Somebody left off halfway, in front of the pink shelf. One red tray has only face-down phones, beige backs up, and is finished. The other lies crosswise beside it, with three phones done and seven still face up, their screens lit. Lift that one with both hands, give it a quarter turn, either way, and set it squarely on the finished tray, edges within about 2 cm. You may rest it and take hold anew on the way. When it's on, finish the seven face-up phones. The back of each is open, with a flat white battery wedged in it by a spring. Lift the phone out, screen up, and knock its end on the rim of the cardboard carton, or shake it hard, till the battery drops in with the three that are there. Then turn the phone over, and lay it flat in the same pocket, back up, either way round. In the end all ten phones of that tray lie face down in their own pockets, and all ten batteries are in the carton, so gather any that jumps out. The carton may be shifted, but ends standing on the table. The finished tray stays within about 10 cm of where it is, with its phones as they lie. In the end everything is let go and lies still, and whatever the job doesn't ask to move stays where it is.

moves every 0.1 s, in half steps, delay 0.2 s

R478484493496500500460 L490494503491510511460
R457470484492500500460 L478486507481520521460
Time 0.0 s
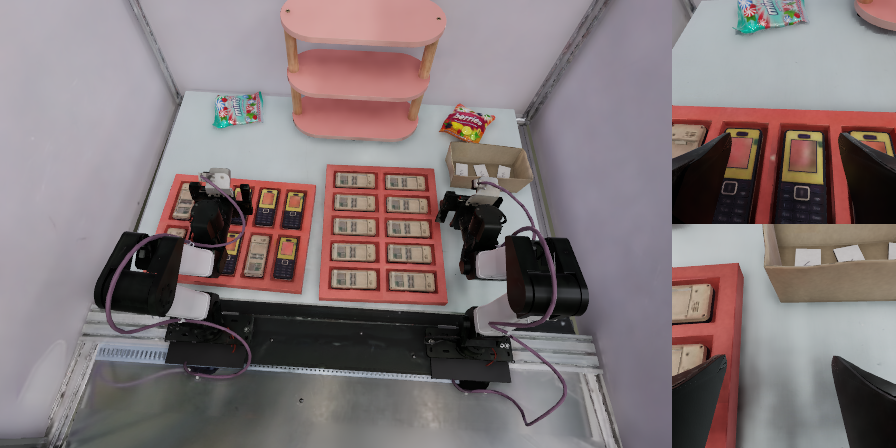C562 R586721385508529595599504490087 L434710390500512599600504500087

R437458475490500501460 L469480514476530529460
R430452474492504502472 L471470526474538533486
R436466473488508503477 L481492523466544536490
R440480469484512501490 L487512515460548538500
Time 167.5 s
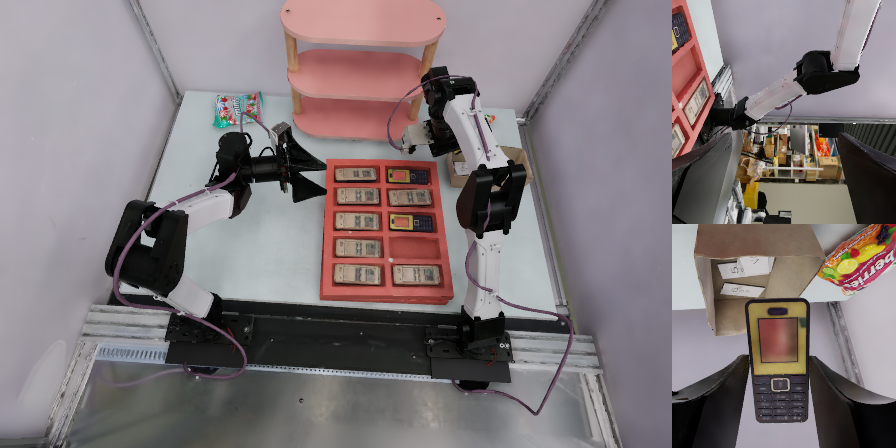C562 R587696418538589526479480596049 L496673371599502513501400504086

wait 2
R496500500500506502490
R494502498500510504490
R496534498498510504490
R499576490492508502490
R501610486490506501490
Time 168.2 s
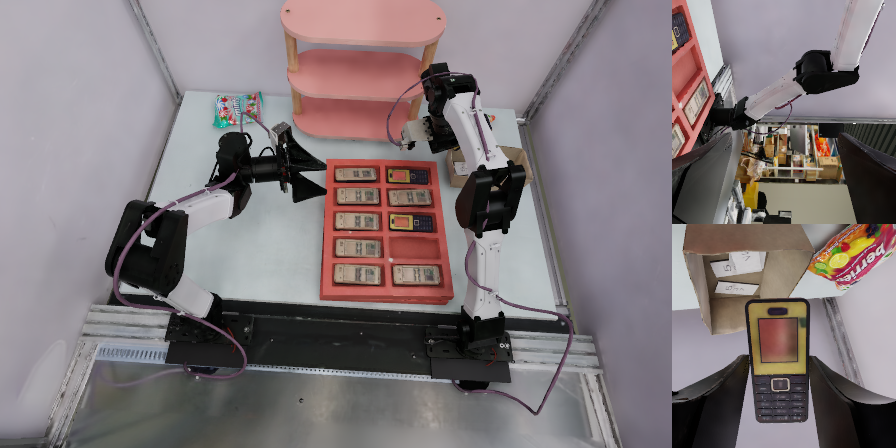C562 R586694419537588530481476595049 L496673371599502513501400504086

R501616490494504500490
R500540500504504496490
R500468504510506493490
R506428500507508490490
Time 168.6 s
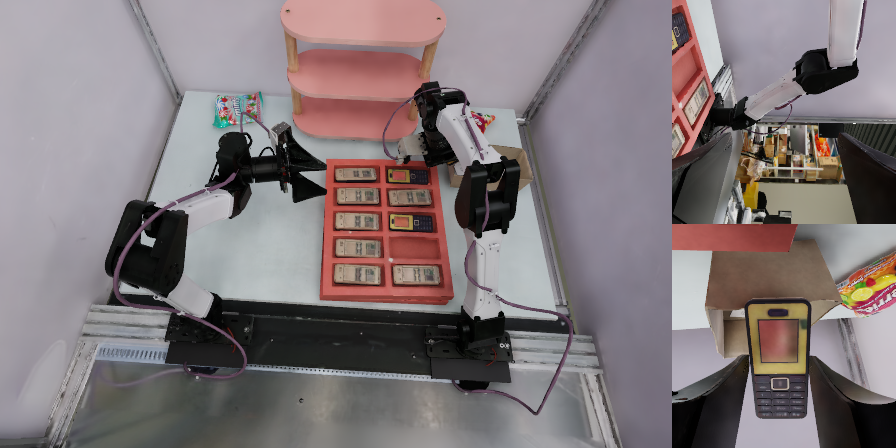C562 R586709417539589524481482597049 L496673371599502513501400504086

R508466496503508490490
R507530488496506492490
R509596475486504495490
R509556479488504497490
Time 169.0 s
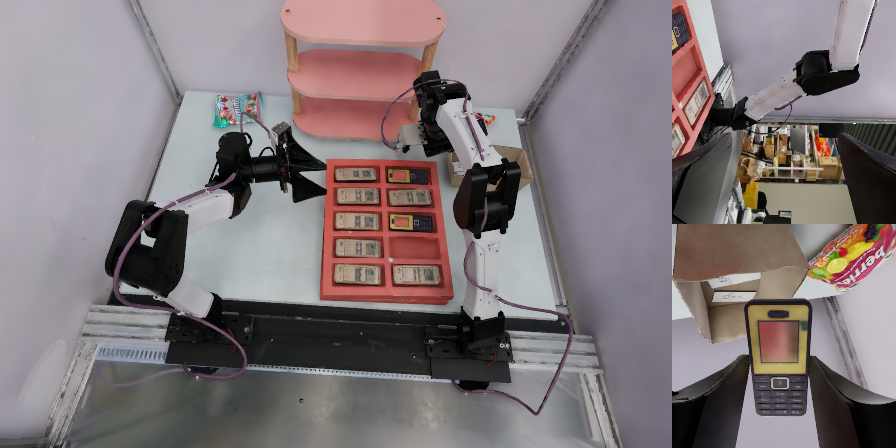C562 R585701420542586530483475595049 L496673371599502513501400504086

R506488492
R504432500
R504434496
R501452478502494506490
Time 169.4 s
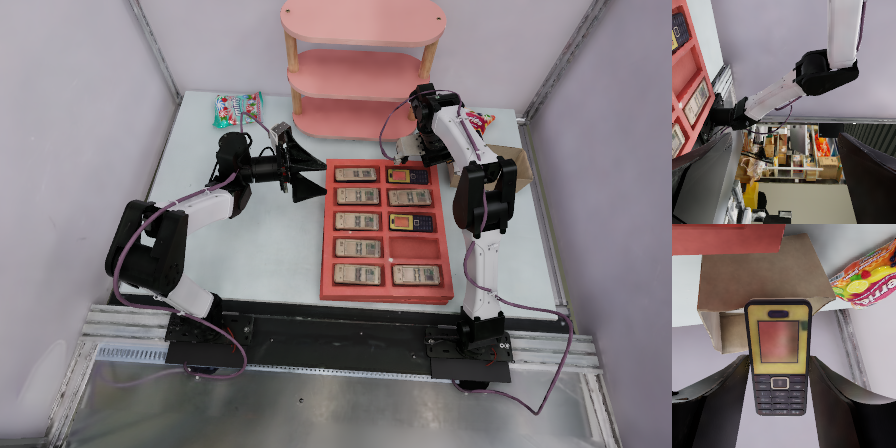C562 R586703420542586529483477596049 L496673371599502513501400504086

R498476462503484514490
R487478451511476521490 L519500509500502500500
R474444459530470532490 L535500518502504500500
R462426470544466538490 L547498525
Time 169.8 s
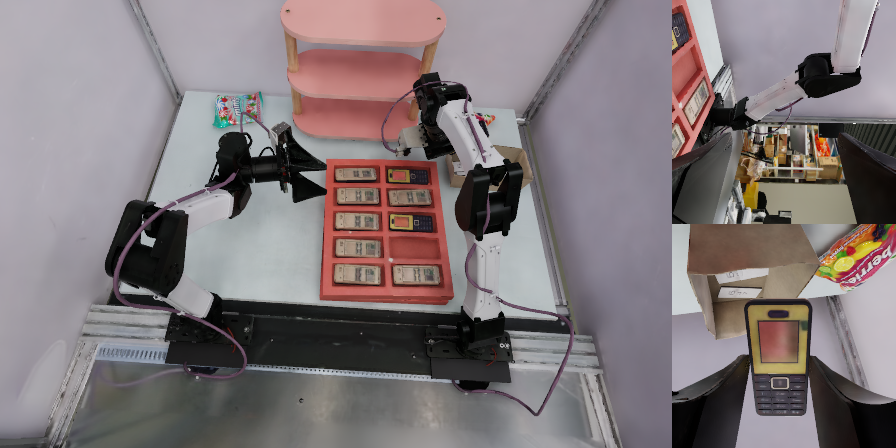C562 R585699415539587530479477595049 L496673371599502512501400504086

R457434474546464540490 L550490533506504498500
R451456477542464540490 L544480538508502496500
R447472477538462540490 L544476538510502495500
R447476477538462540490 L544476536510500495500
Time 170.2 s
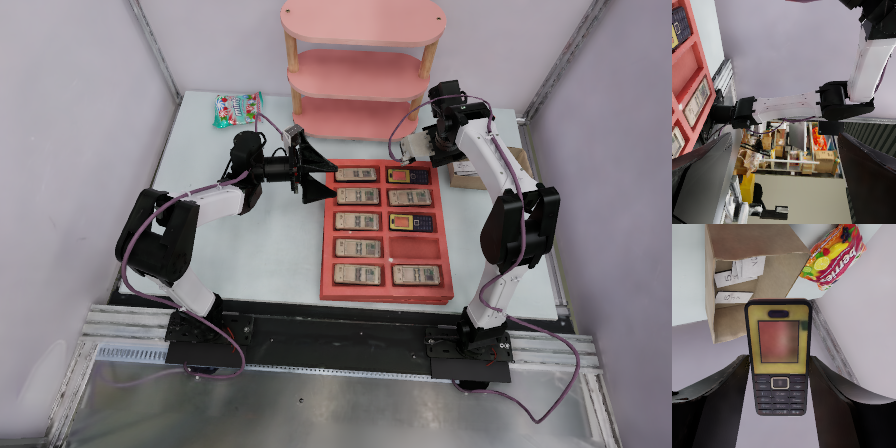C562 R581688407520584551471455585049 L503676373600503507503400507086

R447472475540462540490 L544476534510500495500
R448466473542462540490 L544476534508502496500
R446462473544462540490 L544478536508502496500
R444462473544462540490 L546480538508502496500
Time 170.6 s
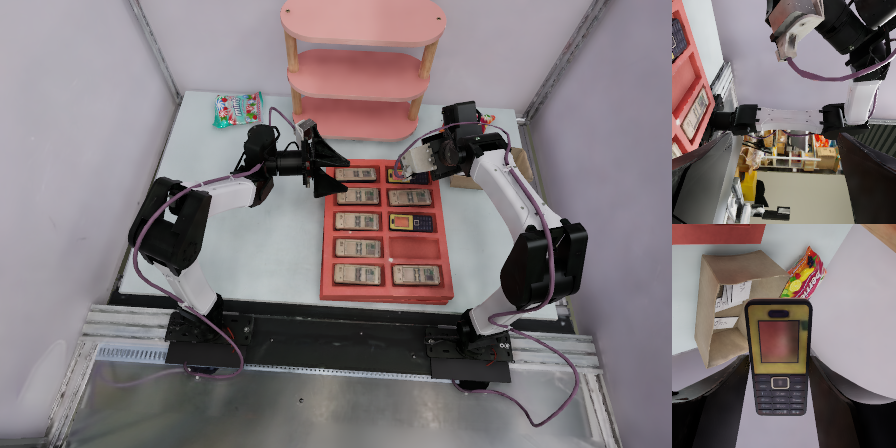C562 R575686400499576565467439572049 L510676376600503505503400505086

R442464471542460540490 L546482534506502496500
R442464471542460542490 L546482534506502496500
R440464469544460542490 L546480534504502496500
R438464465544458540490 L546480534504500496500
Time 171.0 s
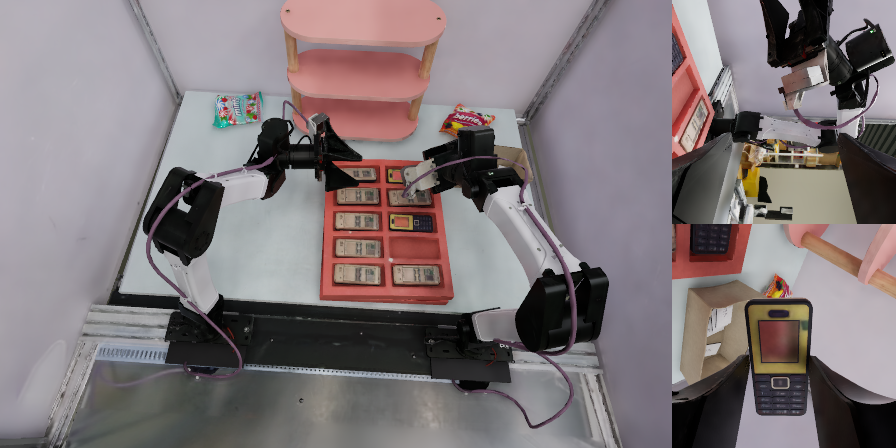C562 R569683393478562575469423555049 L517676380600502503502400504086

R436462463544458540490 L544482534504500496500
R436458461544458540490 L546484534502502496500
R436458459544458542490 L546486534
R436460457544458542490 L550486535500502498500
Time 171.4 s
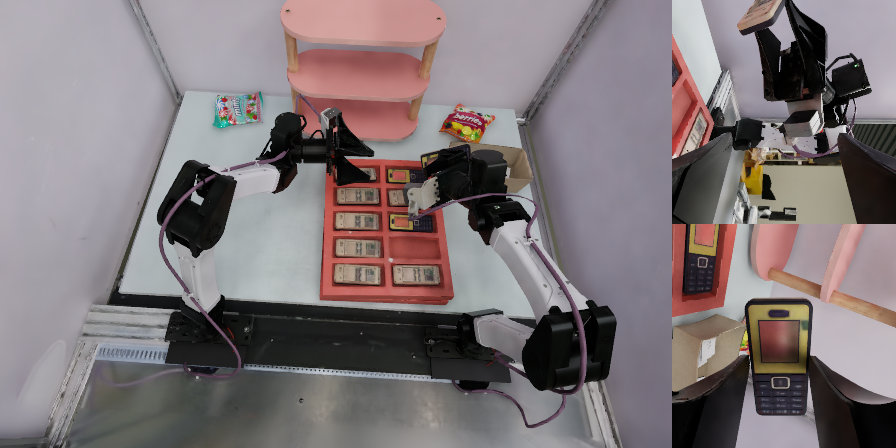C562 R562681386457544579475410537049 L523675383600501501501400501086

R435458455544458542490 L554486535498502498500
R433458454546456542490 L550484533
R433456452546456540490 L542486530498502498500
R448458463538466530490 L538488504496506498500
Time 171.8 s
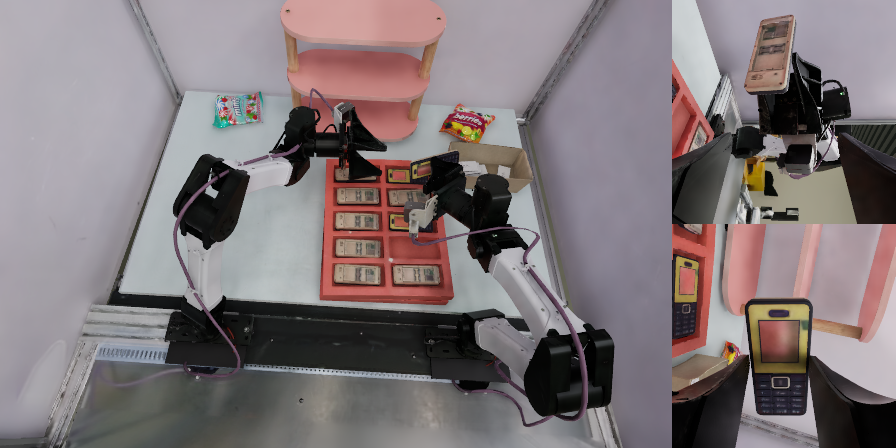C562 R555680380440522577487402518049 L531675387600500498500400500086

R465456474529474520490 L539488484498508498500
R477460483521482513490 L533486476498508498500
R483480485513486509490 L533484474498508498500
R485496487504488506490 L525484481498506498500
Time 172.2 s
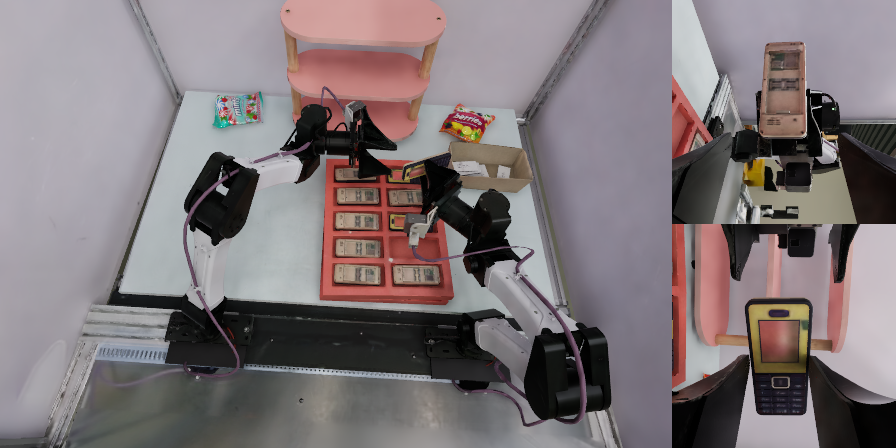C562 R550675378431504573497400503049 L536676385600500494500400500086

R487506489500490504490 L521484487498504498500
R491510490498492502490 L519484489498504498500
R494508494 L518484491
R498506498 L514484497
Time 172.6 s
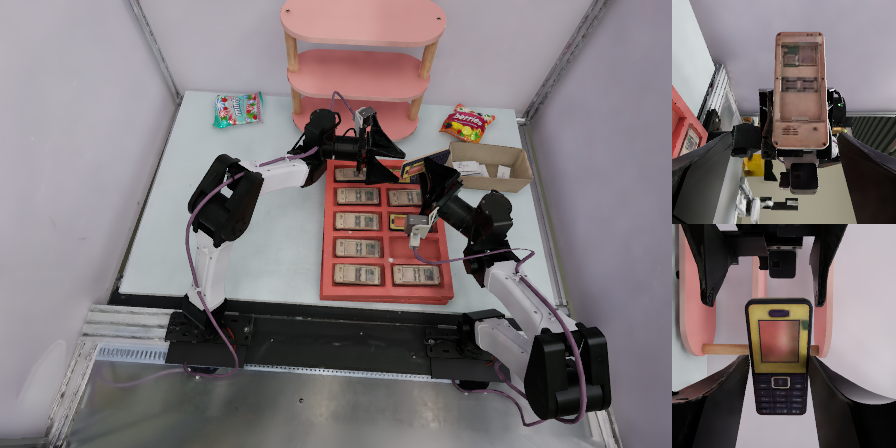C562 R549674377429501570499400501049 L540676381599500490500400500086

L514484497498502498500
R502504502 L514484497
R502504502 L516484495498502498500
R502504502 L514484497
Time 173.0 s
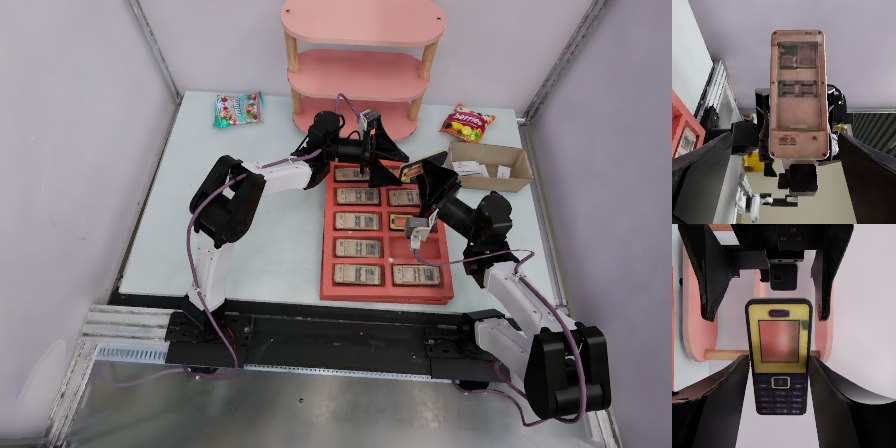C562 R548674376427501569500400501049 L541676379599500488500400500086

R504502502 L510484501
R504502502 L506484508
L505484510
L505484510
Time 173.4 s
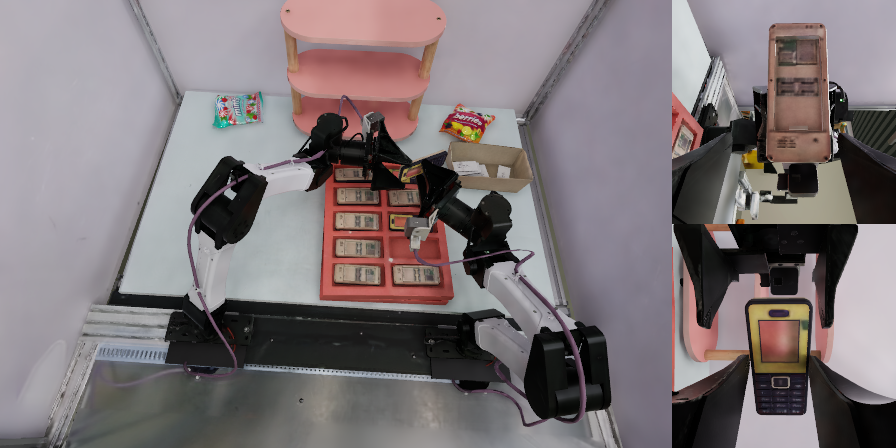C562 R548675376427501569500400501049 L542676377599500487500400501086

L505484510
L505486510
L504490508
L502498506
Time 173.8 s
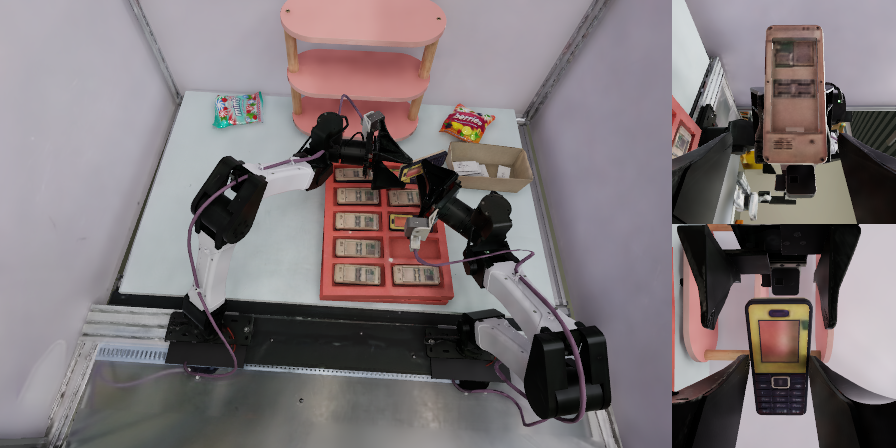C562 R548675376427501569500400501049 L543674377599500487500400501086

L500504504
L500506502
hold
hold
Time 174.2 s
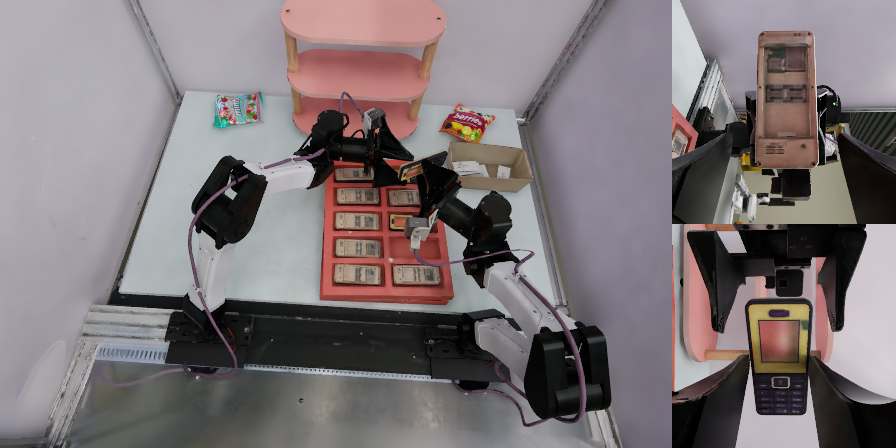C562 R548675376427501569499400501049 L543674378599499488500400502086

hold
hold
hold
hold
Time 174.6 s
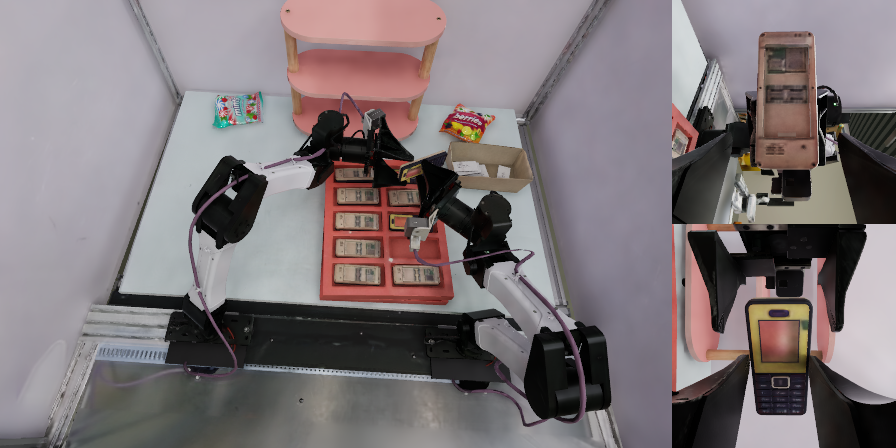C562 R548675376427502569499400502049 L543674378599499488500400502086

L500498500502502500460
L500498500502502500460
L500498498502502500460
L500500498502502500460
L500500498502500500460
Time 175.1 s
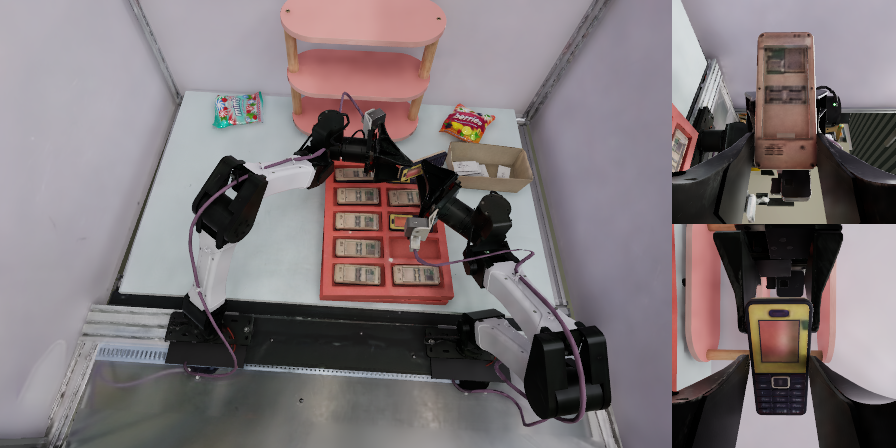C562 R548675376427502569499400502048 L543674378599500488500400502049

L500500498502500500460
hold
hold
R500498500502500500521
R500498500502500500520
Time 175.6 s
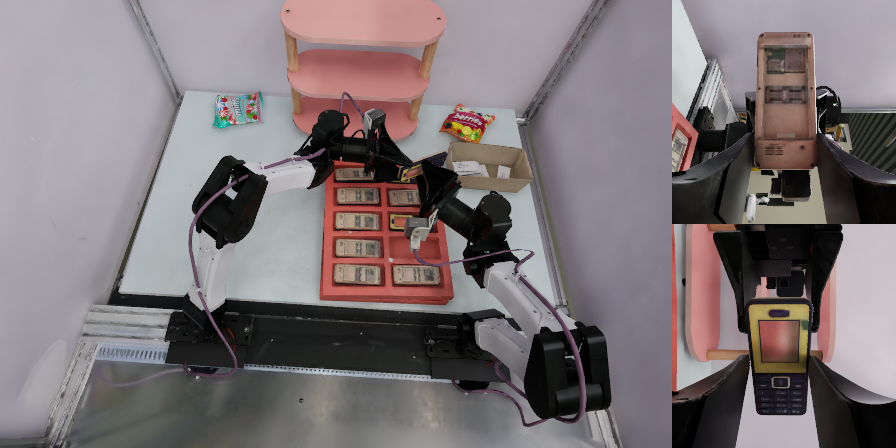C562 R548675376427502569499400502048 L543674378599500488500400502049

R500498500502500500520
hold
hold
hold
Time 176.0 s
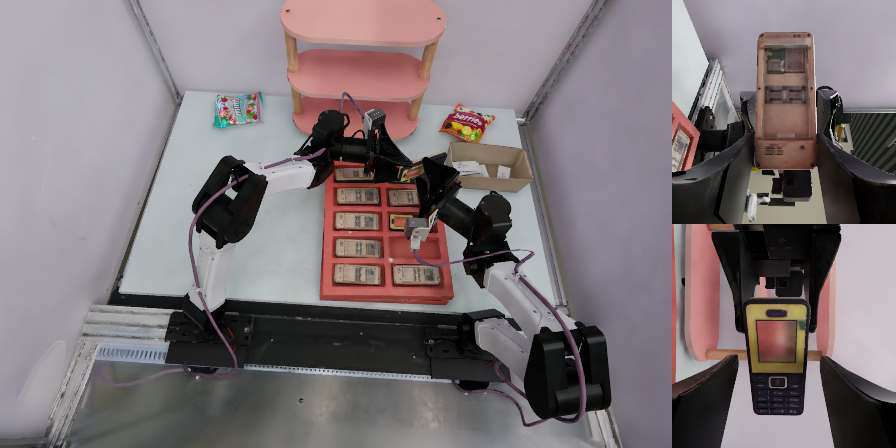C562 R548675376427502569499400501068 L543674378599500488500400501049

hold
R513502485 L480498501512502501490
R529502472 L462498502524504505490
R551506471482502499500 L446500499534508506490
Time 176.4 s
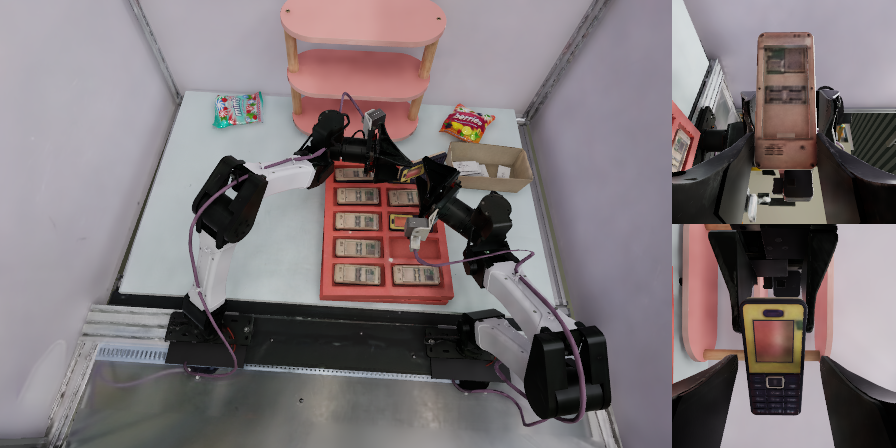C562 R548674376427501569499400500068 L543674378599500488500400500049

R565514478464502498500 L434494498538508506490
R564534495446502497500 L425484492544510506490
R558540505438500497500 L425486484546512506490
R541558516432498498500 L426500474544514508490
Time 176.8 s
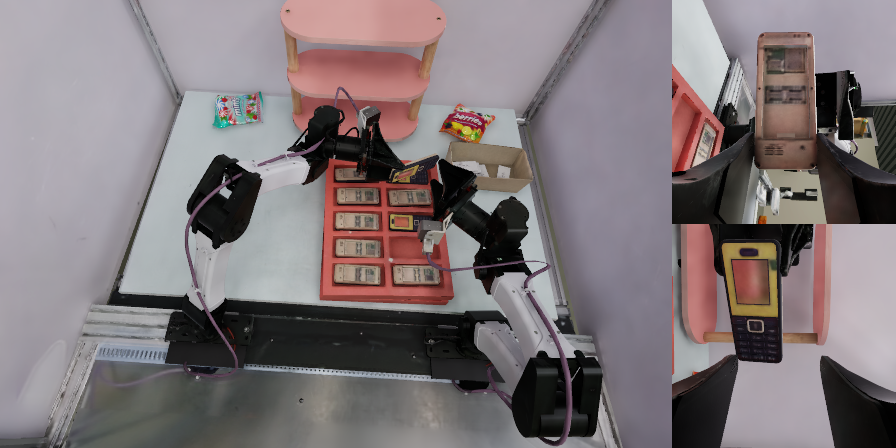C562 R560672374432505573498400506068 L537676380599506487504401485049

R529576522428498498500 L430512470542514508490
R510586532428498500500 L434528464541514510490
R502586534430500500500 L440536459539514510490
R492578534434504498500 L453544450539514510490
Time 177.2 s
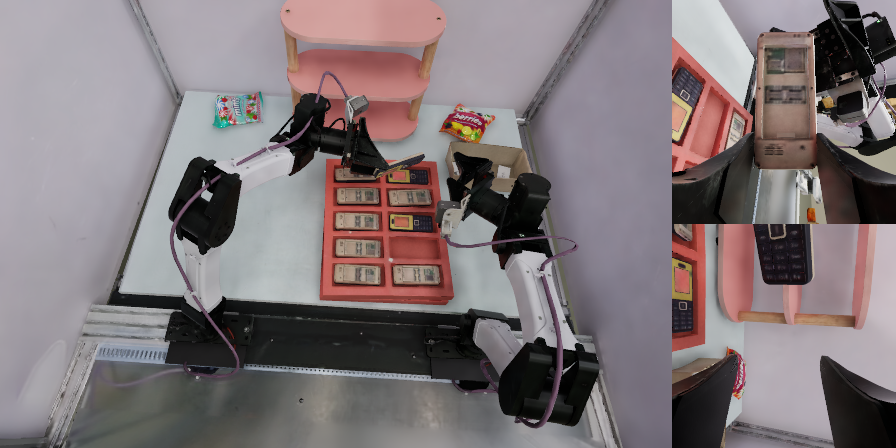C562 R566678380434527570497406534068 L528675379598512485506408462049

R488562539438506495500 L467546446539514510490
R478560539440506495500 L483546443541514510490
R478564539436510495500 L497544446540512508490
R476566535434512496500 L511544447542510508490
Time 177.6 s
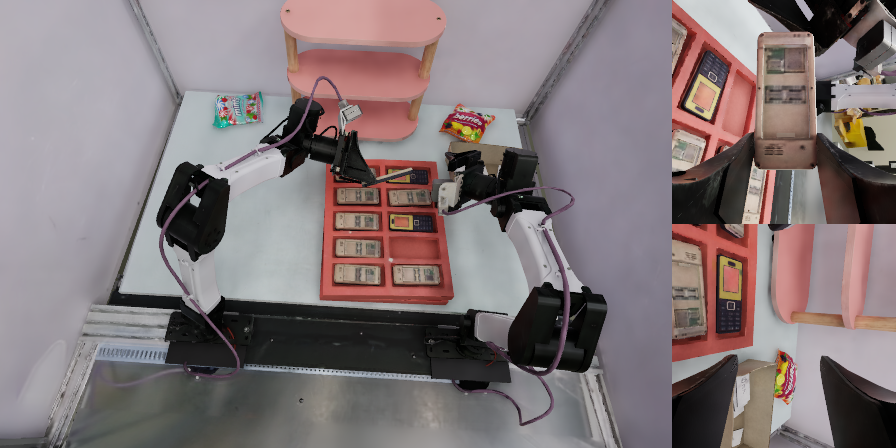C562 R565688388435547560495419558068 L523682374597520484508417445049

R474562533434514496500 L519542447542510508490
R472562530434514494500 L521540453543508510490
R471562526434514494500 L524536459543508510490
R469562522432514494491 L524534463542506508490
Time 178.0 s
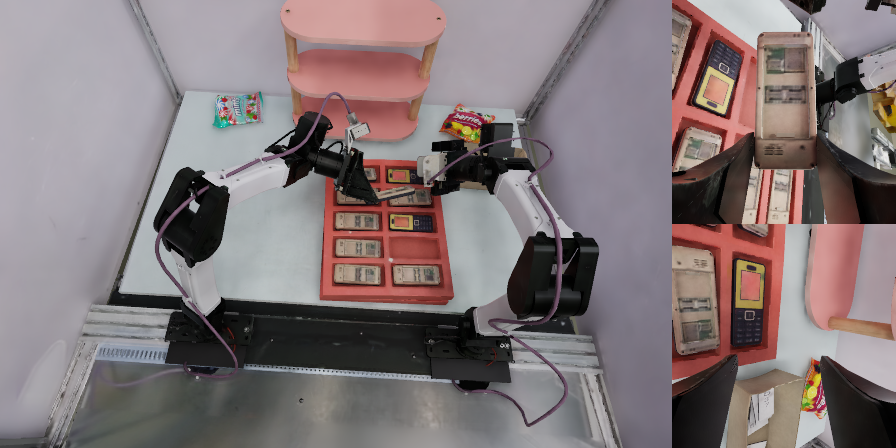C562 R561696397439563548496437578068 L527688367595528483508430429049

R469562518432514494491 L524534463542506508490
R469562512430514494493 L524536465542506508490
R468564506430514494500 L528532468544506508490
R470566498428514494500 L531528472546506506490
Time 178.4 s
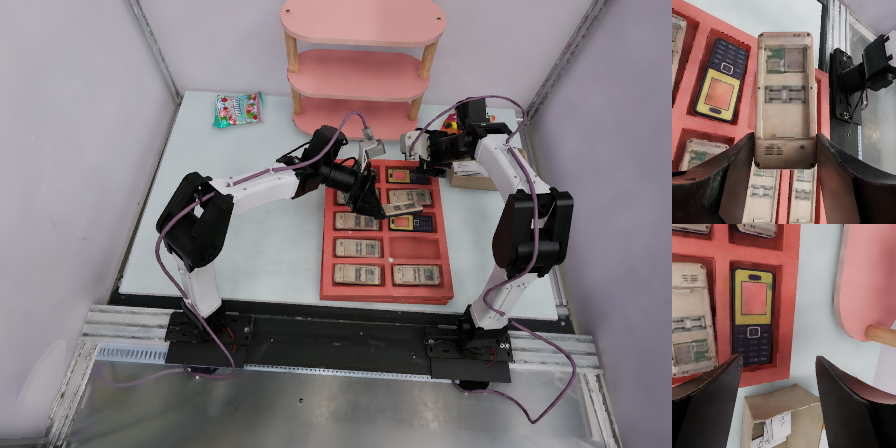C562 R556704407443576532498459591060 L532695361592536485507445417049

R471570490428512494500 L531528474546506506490
R482566471438510495500 L531528476546506506490
R492558454450506497500 L533528480546506504490
R497542444462504496500 L533532482546506504490
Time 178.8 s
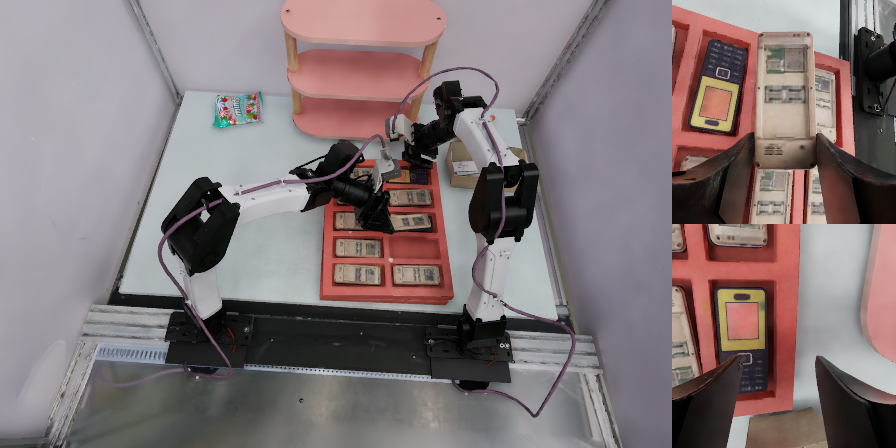C562 R551713414446583515502483599060 L537700356589543488505464407049

R498522456472502498500 L533538484546506504490
R496514468480502499500 L529546488544504506490
R494514472482502499500 L526550493540504506490
R495512474484502499500 L518550499532502504490
